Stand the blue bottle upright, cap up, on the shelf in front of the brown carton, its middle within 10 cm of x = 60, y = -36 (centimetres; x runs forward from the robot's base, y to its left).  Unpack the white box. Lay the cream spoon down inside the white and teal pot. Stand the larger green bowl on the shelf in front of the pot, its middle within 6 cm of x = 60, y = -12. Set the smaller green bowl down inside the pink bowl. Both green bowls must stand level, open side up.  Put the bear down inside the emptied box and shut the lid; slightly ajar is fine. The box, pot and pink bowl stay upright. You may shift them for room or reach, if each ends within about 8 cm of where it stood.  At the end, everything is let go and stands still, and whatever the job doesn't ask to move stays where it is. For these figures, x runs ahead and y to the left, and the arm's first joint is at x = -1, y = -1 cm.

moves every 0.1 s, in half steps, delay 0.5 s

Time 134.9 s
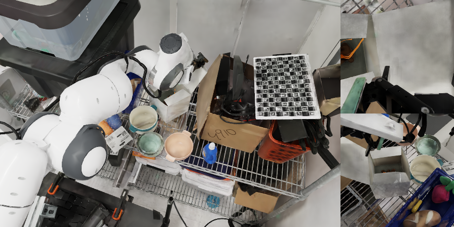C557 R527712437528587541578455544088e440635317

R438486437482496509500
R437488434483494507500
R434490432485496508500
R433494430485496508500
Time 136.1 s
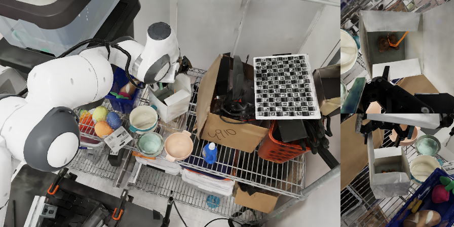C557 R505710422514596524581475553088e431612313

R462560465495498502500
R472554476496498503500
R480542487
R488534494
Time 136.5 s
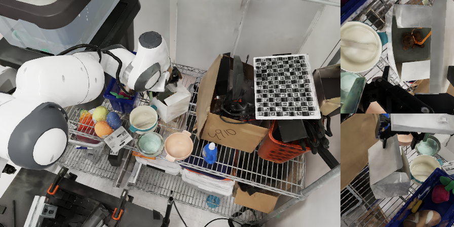C557 R497717415511598519581480555088e428607312

R490520497
R493510501
R493504501
R493504501
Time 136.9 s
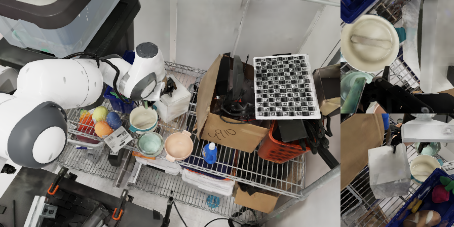C557 R492727409508599514581485556088e427608313

R493504501
R493504501
R492504498
R493504496
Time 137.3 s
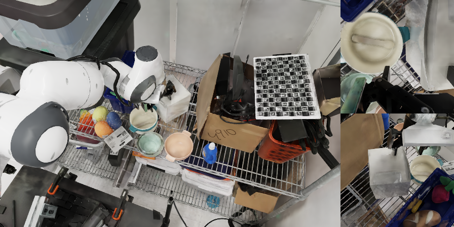C557 R492729409508599514581485556088e427609314

R492502494
R493502492
R493502492
R493502492
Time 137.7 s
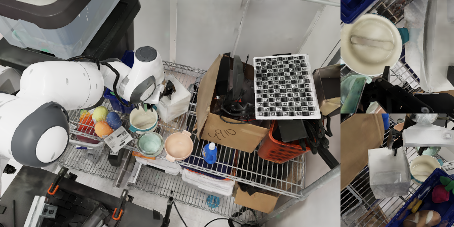C557 R492729410509598515581484556088e427609314

R495502493
R496502494
R498502495
R500502496
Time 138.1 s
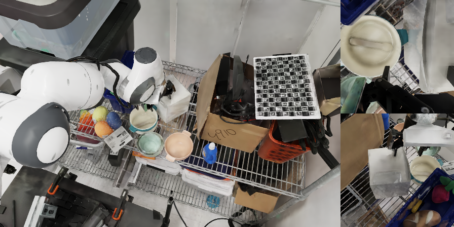C557 R492729410509598516581483556088e427609313

R500502496
R500502496
R500502496
R500502496
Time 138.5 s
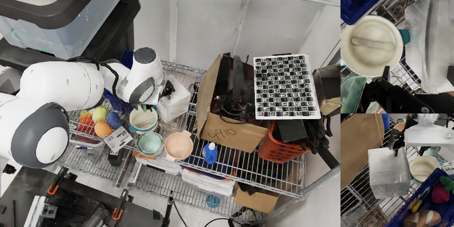C557 R491729409509598516581484556088e427608313

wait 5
R501476498
R501450498
R500434491498490499493
R504420488499480497493
R503426477500460496479
R501438462497442496485
R500454448497428496469
R498462443497420496479
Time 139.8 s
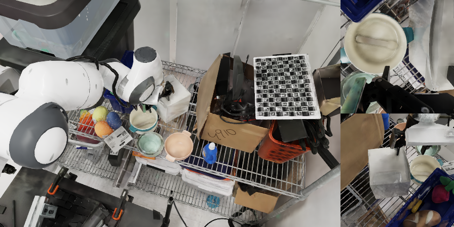C557 R490728407507599513581487557087e427606312

R495468439497416496468
R495470439499414497474
R494478436499414497465
R495486435499414497474
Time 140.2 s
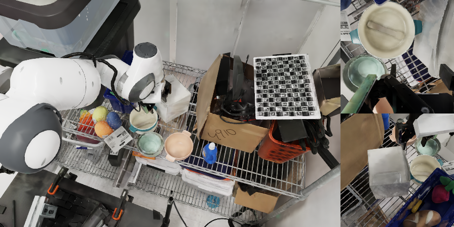C557 R489723401505599510568489572067e427601308

R497506431498416495478
R500522430500418496487
R502546431501424494500
R505564433503428495500
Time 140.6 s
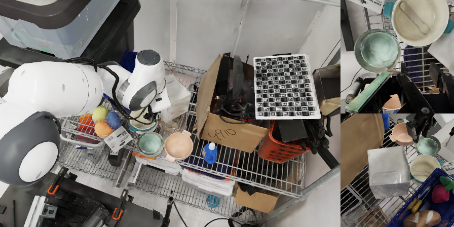C557 R488723390501600506534494594036e430596302

R510560449505440494500
R515550467508452493500
R520526497510468494500
R524506519511482492500
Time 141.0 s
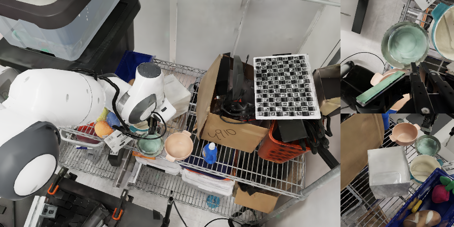C557 R484729373497600499488501599010e432592297

R528490532511490492500
R532486539511494492500
R532484539511496492500
R532484539511498492500
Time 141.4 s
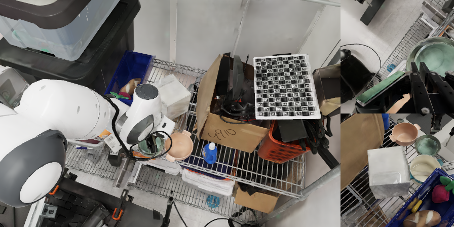C557 R482740361496600495463503593010e435592296

R528486532510498494500
R522492523506500496500
R514498512
R506502505
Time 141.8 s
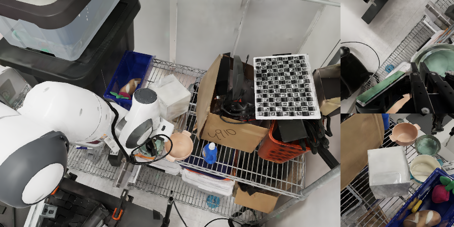C557 R482740361497600496459503591010e435593295

R501506503
R499506502
R497506501
R497502501
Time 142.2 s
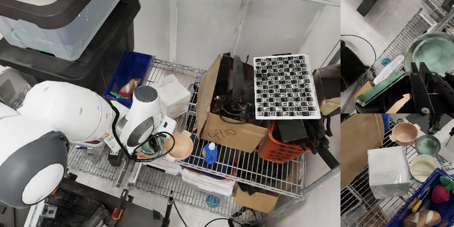C557 R485738365500600500459500591010e435593295

hold
hold
hold
hold
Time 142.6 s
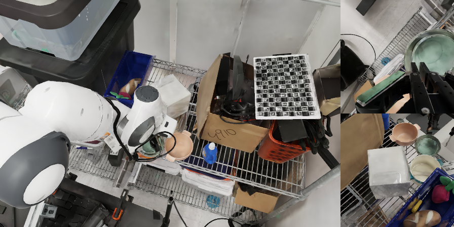C557 R486738365500600500459500591010e436593296

hold
R496518498
R495538497
R495550497
R495554497
R497548501
R501538503
R502530505
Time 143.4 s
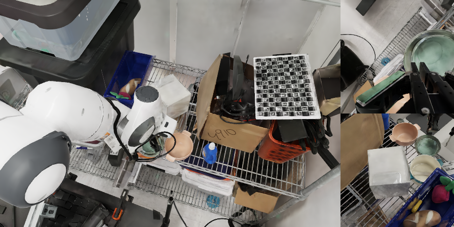C557 R485740365500600500459500591010e436594296

R502526505
R503518504
R501512503
R502506501
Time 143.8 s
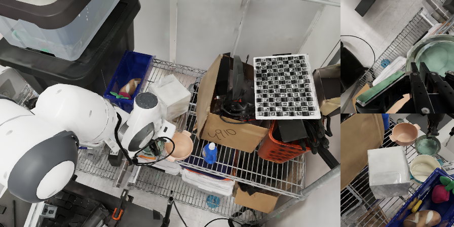C557 R484747364500600500459500591010e438598299

R502504501
hold
hold
hold
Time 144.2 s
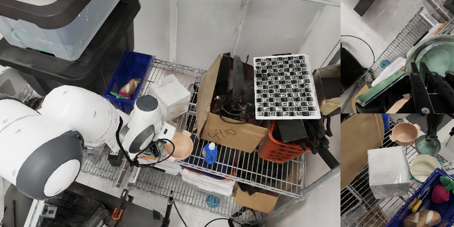C557 R484750365500600500459500591010e439600300

hold
R500502500500500500490
R499502502500500500490
R499502502500500500492
R497502501500500500495
R498502499500500500495
R498502499500500500495
hold
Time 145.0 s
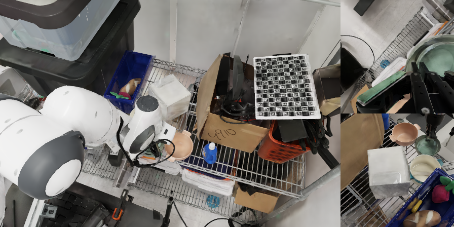C557 R485750365500600500459500591007e439600300

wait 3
R498476499
R498450499
R504416497
R510384494
R545390483
R577410472
R618442464
R648468461
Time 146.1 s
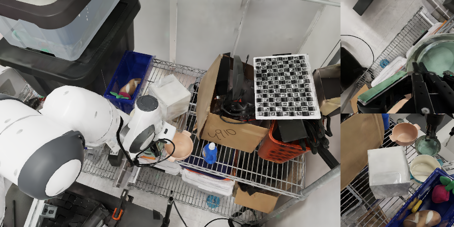C557 R485748366500600501459499591005e439599299

R638484467
R618494480
R571498494496496503495
R534496504496496503495
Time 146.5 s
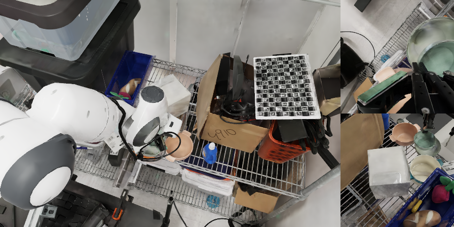C557 R494736365501600501460499592005e440595295

R510492507496496503495
R502488505496496503495
R499484502496496503495
R499484502
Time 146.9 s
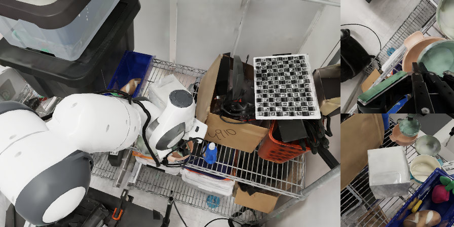C557 R514735360501600501461499592005e446598292

R500486500
R499488497
R500492496
R498494495
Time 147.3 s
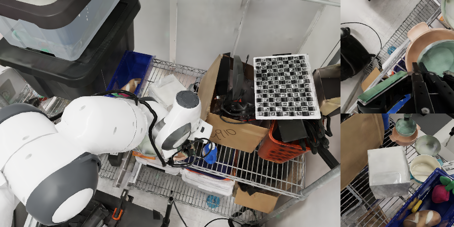C557 R515736361500600501460500592005e448600293

R498496495
R497496496
R497496496
R497496496
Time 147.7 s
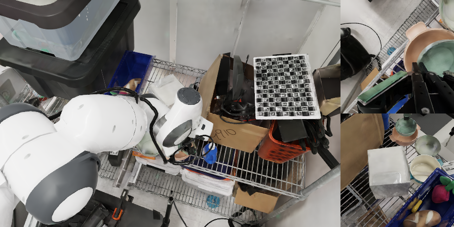C557 R515735361500600500459500591005e447600293

R497498496
R497498496
R497500496
R497500496
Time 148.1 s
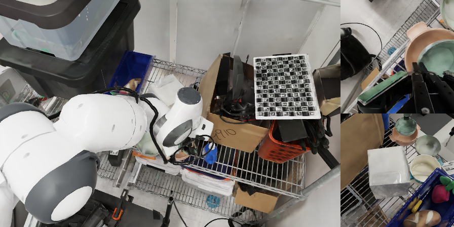C557 R515735361500600499459500591005e447600293

R496500498
hold
hold
hold
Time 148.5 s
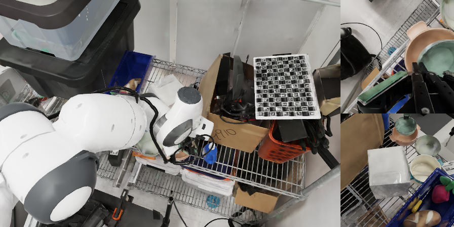C557 R515734361500600499459500591005e447600293

hold
hold
R501524503
R502546505
